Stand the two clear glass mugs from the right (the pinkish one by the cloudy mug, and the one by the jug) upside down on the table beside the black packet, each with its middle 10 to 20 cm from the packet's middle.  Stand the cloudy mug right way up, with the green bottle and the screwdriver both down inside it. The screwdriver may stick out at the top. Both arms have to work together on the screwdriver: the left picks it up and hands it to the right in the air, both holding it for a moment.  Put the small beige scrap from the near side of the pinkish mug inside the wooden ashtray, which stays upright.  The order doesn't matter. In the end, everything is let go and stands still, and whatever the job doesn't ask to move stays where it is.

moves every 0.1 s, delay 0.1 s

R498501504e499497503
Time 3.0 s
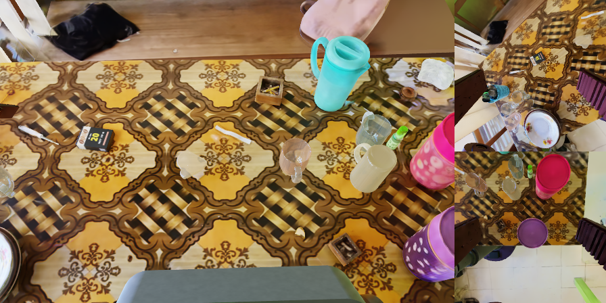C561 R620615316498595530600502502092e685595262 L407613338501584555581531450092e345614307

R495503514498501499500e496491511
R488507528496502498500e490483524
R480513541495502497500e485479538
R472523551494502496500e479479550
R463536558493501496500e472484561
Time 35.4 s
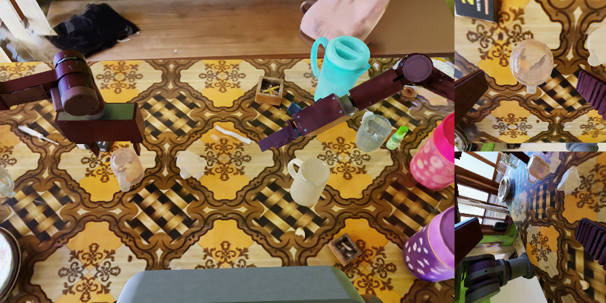C561 R522666346420556479540577551092e661631317 L434694357501600501600499503091e354614314

R507519481501493485500e489495511
R513526478503491480500e485492514
R522530481504491474500e482490517
R530530489506494470500e478488518
R535524499509497469500e478487517
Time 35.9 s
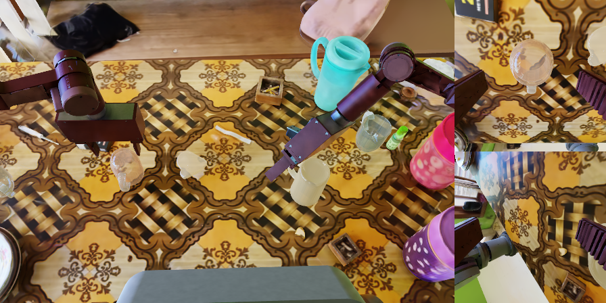C561 R531679337449582474557556560092e654628322 L434694357501600501600499503091e354614314

R539516509511500470500e478486516
R537507515512503473500e479486514
R532500517512504477500e481488512
R524496516511504483500e485490509
R514496510507503490500e492494505
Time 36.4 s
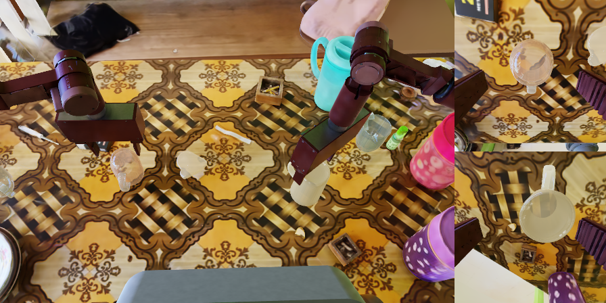C561 R550685343495600495576507564092e643621329 L434694357501600501600499503091e354614314

R505498504502501497500e497498502
hold
hold
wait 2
R501506500
R502512500
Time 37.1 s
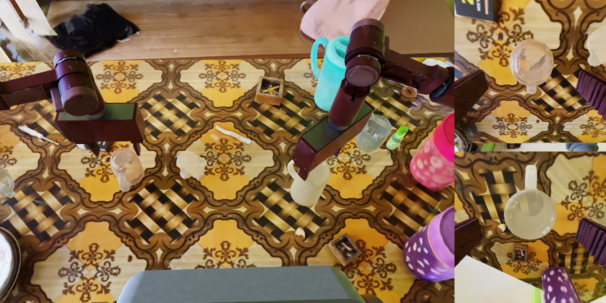C561 R553685345500600499578500563092e641620330 L434694357501600501600499503091e354614314

R501507500
R500508500
R500512500
R500514500
R500514500
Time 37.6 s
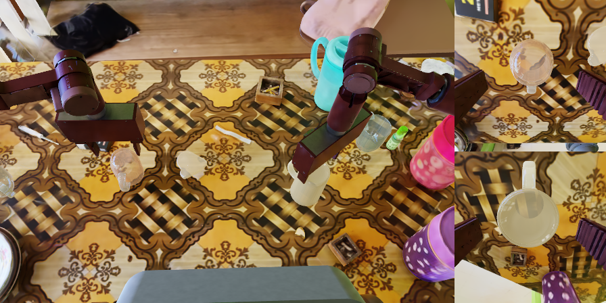C561 R553690345500600499578500563092e642623330 L434694357501600501600499503091e354614314

R500510499
R500509499
R500511500
R500511500
R501509500
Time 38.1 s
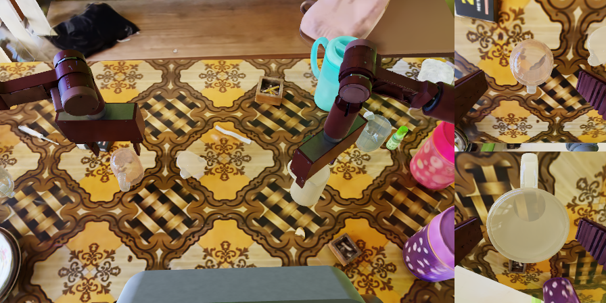C561 R553696345500600499578500563092e642625330 L434694357501600501600499503091e354614314

R500508500e500499500
R500508500e499498500
R501505500
R500504500
R500506500
